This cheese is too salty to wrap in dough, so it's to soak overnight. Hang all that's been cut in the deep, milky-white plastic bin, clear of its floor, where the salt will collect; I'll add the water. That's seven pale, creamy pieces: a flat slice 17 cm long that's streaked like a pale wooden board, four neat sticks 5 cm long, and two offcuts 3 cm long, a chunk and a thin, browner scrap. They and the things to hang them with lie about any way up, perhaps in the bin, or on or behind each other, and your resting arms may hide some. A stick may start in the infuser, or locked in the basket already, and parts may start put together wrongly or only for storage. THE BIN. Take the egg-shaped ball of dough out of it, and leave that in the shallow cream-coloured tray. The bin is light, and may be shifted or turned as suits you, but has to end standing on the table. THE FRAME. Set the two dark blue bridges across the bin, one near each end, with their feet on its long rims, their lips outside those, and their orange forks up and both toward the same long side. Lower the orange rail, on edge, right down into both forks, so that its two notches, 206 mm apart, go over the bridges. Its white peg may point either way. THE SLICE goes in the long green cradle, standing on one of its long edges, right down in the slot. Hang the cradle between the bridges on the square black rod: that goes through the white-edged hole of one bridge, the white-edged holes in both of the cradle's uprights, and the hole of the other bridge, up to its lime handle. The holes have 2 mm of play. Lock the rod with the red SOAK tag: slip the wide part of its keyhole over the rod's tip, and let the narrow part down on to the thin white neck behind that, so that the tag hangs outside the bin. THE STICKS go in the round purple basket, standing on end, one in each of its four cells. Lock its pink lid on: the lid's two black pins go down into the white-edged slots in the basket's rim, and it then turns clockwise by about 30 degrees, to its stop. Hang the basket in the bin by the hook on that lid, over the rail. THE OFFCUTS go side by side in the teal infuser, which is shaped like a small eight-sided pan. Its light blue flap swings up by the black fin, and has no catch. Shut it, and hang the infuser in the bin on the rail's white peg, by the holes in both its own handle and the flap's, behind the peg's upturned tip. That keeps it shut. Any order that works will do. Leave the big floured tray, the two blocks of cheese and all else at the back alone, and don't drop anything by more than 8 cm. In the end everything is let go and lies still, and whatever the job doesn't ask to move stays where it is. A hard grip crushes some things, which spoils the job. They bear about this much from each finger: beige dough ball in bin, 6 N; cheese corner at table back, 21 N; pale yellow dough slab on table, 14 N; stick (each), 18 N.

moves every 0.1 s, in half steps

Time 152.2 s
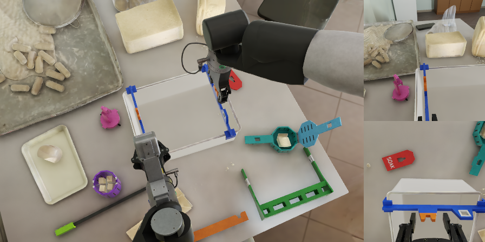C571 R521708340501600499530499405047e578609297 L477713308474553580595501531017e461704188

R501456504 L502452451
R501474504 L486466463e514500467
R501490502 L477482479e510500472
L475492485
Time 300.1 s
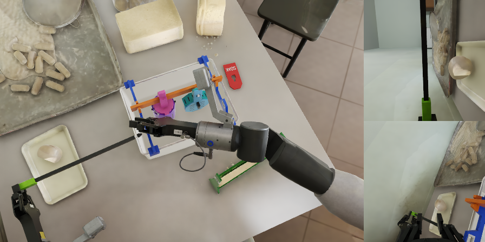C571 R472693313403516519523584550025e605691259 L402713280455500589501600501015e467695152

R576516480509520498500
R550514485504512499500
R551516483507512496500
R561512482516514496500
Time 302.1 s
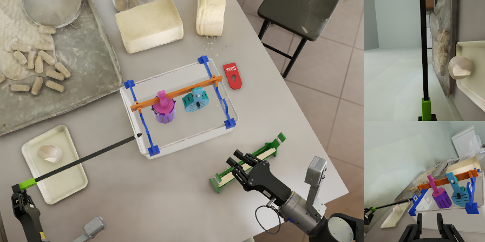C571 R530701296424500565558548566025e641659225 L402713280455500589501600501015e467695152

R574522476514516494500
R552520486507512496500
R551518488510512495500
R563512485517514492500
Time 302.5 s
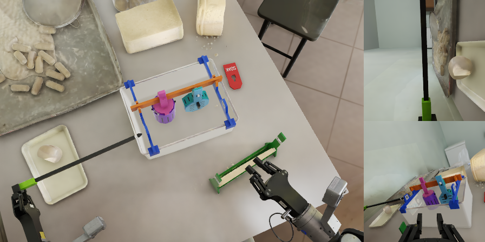C571 R541703292430495571565539566025e641656218 L402713280455500589501600501015e467695152

R576522482515516492500
R551518490508510494500
R551518498510512488500e487498451
R564512502517516484500e481500436
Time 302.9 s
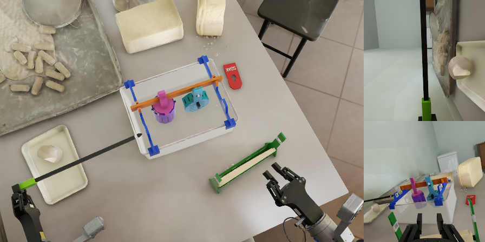C571 R550705290435493575570531564025e640655211 L402713280455500589501600501015e467695152

R567516505513518485500
R549516525508514479500
R535510537505510476500
R528506539502510478500e489498474
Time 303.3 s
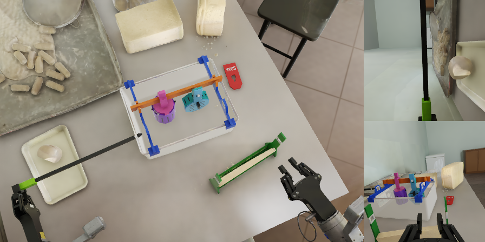C571 R561709295442497581580514558025e638654203 L402713280455500589501600501015e467695152

R518502532501506482500e490500476
R513500529500506485500
R507500525501504488500
R505498520500504492500
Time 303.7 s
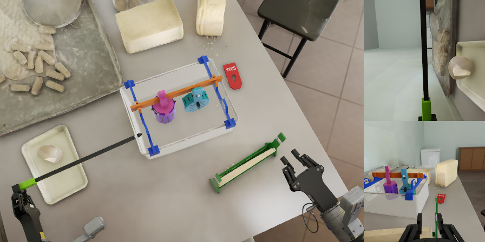C571 R563709300445503583583506555025e637654200 L402713280455500589501600501015e467695152

R505498518500502494500
R504498516500502494500
R504500516500502492500
R502500515500502492500
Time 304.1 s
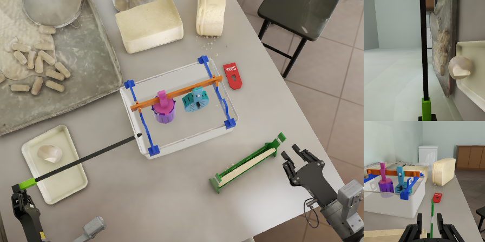C571 R563710303446506584584502554025e637654201 L402713280455500589501600501015e467695152

R502500513500502494500
R502498507
R501496504
hold
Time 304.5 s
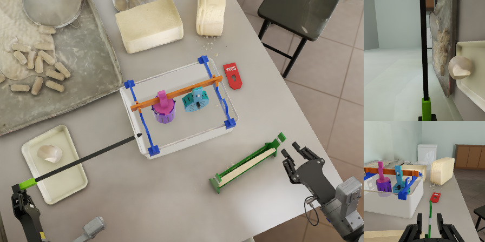C571 R563709304447507584585501553025e637654201 L402713280455500589501600501015e467695152

hold
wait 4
R494502513
R488502521
R485500523
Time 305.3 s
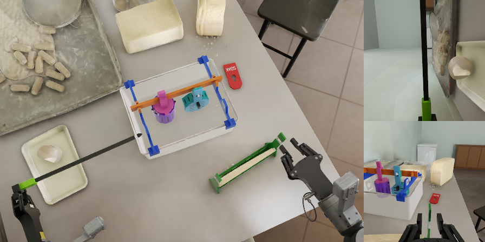C571 R562709307447507584585500553025e637655202 L402713280455500589501600501015e467695152

R489502518
R490502514
R490502512
R490502512
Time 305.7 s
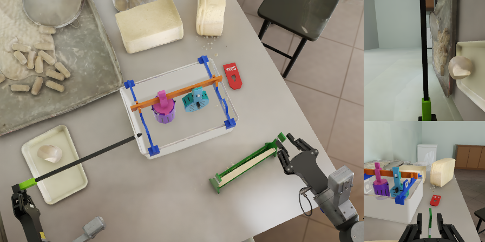C571 R560710309447507584585500553025e637658204 L402713280455500589501600501015e467695152

R492504512
R492502512
R493502510
R496502505
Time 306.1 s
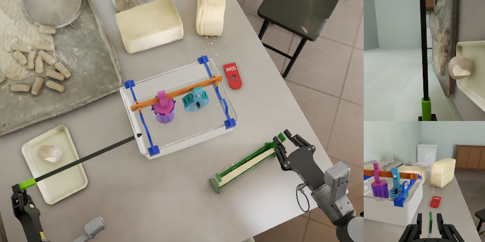C571 R559710312447507584585500553025e637660206 L402713280455500589501600501015e467695152

hold
hold
hold
hold
R498500499500498500475
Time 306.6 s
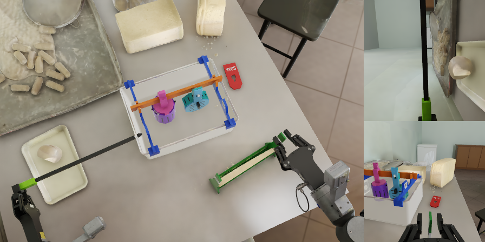C571 R559710312447507584585500553020e637660206 L402713280455500589501600501015e467695152

R498500499500498500475
R500500500500500500486
hold
hold
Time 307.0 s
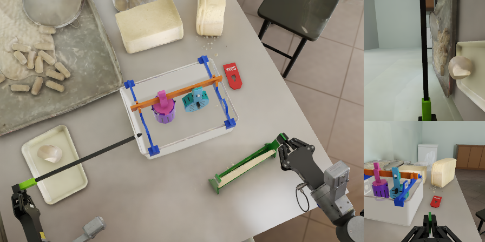C571 R559710312446507584584500554004e637660206 L402713280455500589501600501015e467695152

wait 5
R496468499503502503497
R490436497507502504496
R474408490518506509497
R464402488525510514497
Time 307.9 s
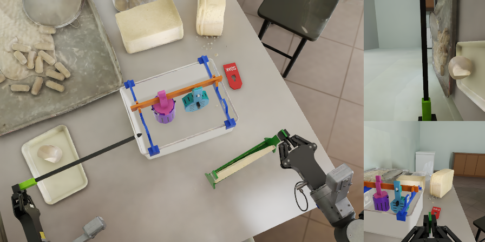C571 R556698311449499586586499551004e635660202 L402713280455500589501600501015e467695152

R458406480527514520497
R457408477527514520497
R453420476527514520497
R450426477527514520497
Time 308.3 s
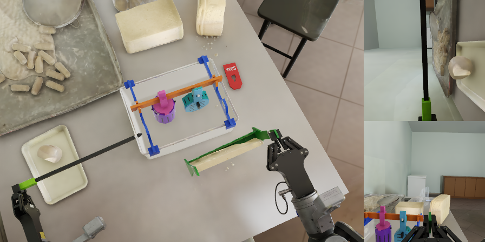C571 R546682306459476588591499542004e625669194 L402713280455500589501600501015e467695152

R447450495515512513497
R451472511505510506497
R458478515504508501497
R474482509
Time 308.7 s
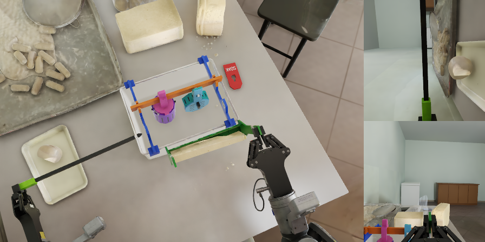C571 R538677307465472589593500536004e614679191 L402713280455500589501600501015e467695152

R480490511
R478496510498502499497
R478496510
R483490510500500500497e493514510
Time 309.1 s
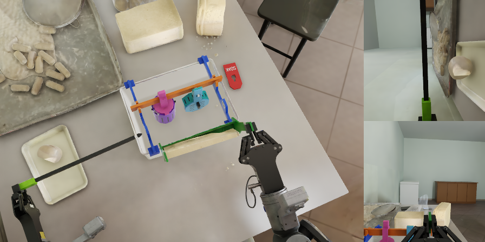C571 R534678309466474590594499535004e611683192 L402713280455500589501600501015e467695152

R487492509501500498497
R488492507
R486492506500502500497
R486494506
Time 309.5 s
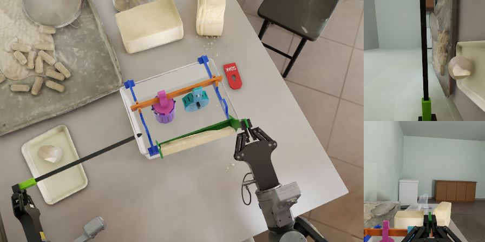C571 R531677310467475591594498534004e609685193 L402713280455500589501600501015e467695152

R490494505
R495494503
R498494499
R498496499
R500496500
R500494500
R500496500
R500496500
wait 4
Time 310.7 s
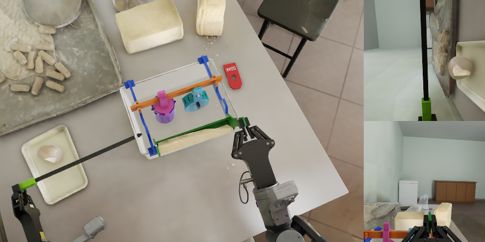C571 R530677311467474591594499534004e608686194 L402713280455500589501600501015e467695152

hold
R491502522495500496497
R483504545491498495497
R481498557490498497497
R483498560492500498497
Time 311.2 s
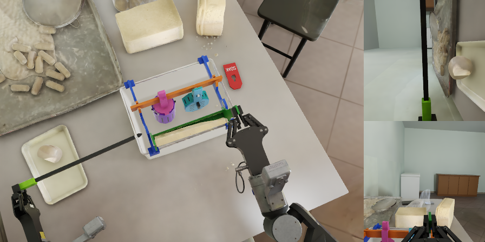C571 R527678319465482592593498536004e605691199 L402713280455500589501600501015e467695152

R484510556490500497497
R486526550487500494497
R489540538485502494497
R493550531483502493497
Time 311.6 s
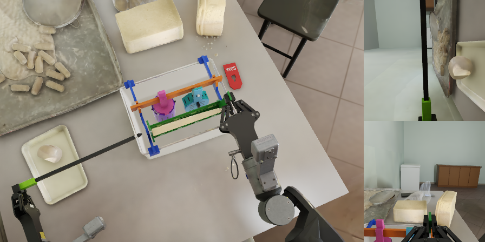C571 R524684328464492593593498536004e601696206 L402713280455500589501600501015e467695152

R494554521485502496497
R497550518487502496497
R498550514488500497497
R499546510493500496497
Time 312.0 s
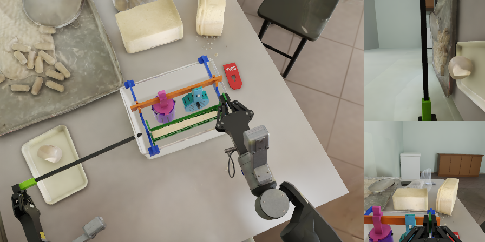C571 R523694331464501593593499536004e599697207 L402713280455500589501600501015e467695152

R502528507
R500526506496500499497
R500528506494500498497
R500530506494502498497
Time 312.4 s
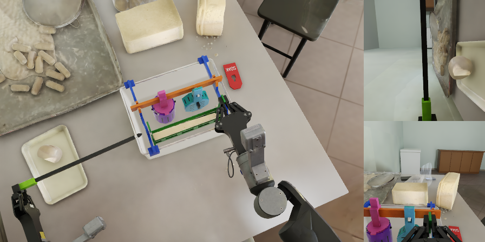C571 R523699332464504593593498536004e598698208 L402713280455500589501600501015e467695152

R501518504
R501516502e504500507
R499516502498500499497e506500508
R498518501
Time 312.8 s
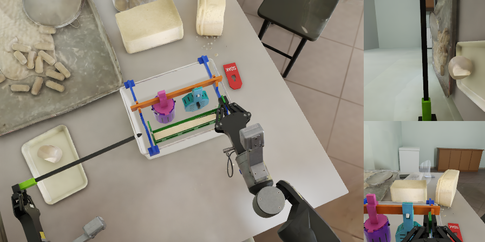C571 R523702333465505594594499535004e598698209 L402713280455500589501600501015e467695152

R498518501496500499497
R498518501
R498518501496500499497
R498512499
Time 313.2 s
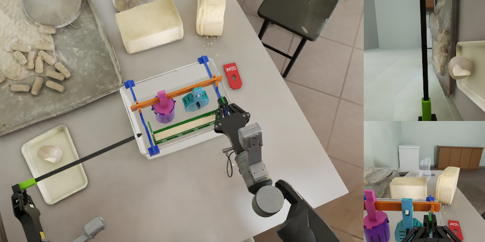C571 R523704333465506594594499535004e598698210 L402713280455500589501600501015e467695152

R498506499
R498506499
R498506499
R498506499
R498504499
hold
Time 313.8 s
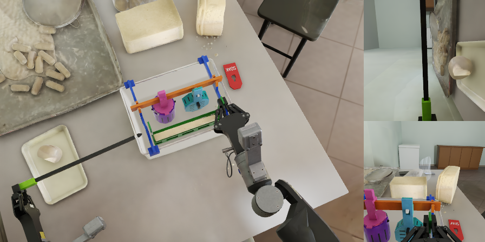C571 R523705333465507593594499535004e598698210 L402713280455500589501600501015e467695152

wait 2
L503500503
R500502500502500501497 L508500507498500499490
L512500510496502499490
L513496512
L510496515500504500490
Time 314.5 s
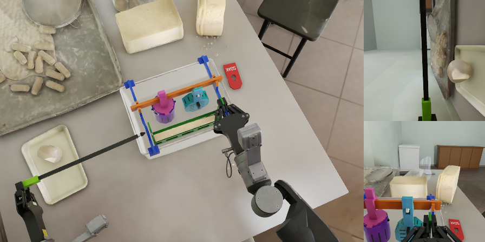C571 R523705333465507593594499535004e598698210 L404713282456501590502600499015e467695152

L511498518
L511500518500504500490
L511502518500504500490
L511502518500506500490
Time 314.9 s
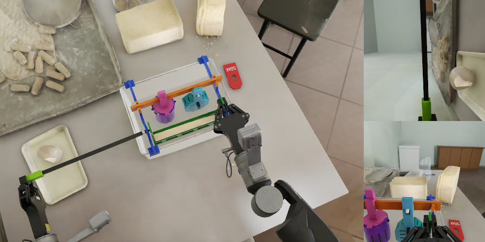C571 R523705333465506593594499535004e598698210 L406713286459501591501600500015e466696154

L513502518
L514502517498504499490
L516502517
L516500517500504500490
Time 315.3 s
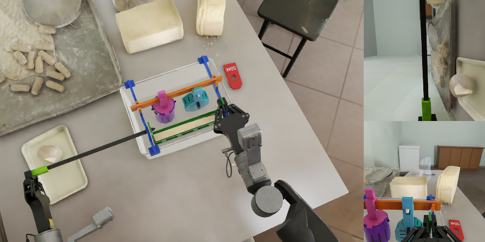C571 R523705333465506593594499535004e598698210 L409713289461501592501600499015e466697156

L518500518
L530500519500504500490
L546500522
L558500523
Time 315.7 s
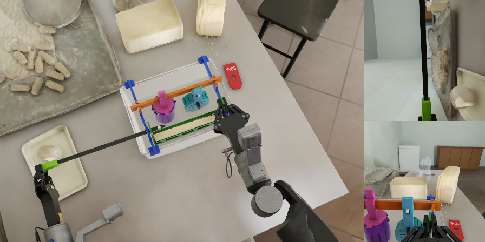C571 R523705333465506593594499535004e598698210 L416713293463501593501600499015e467698157

L562500524
L562500522
L560498522
L560498522
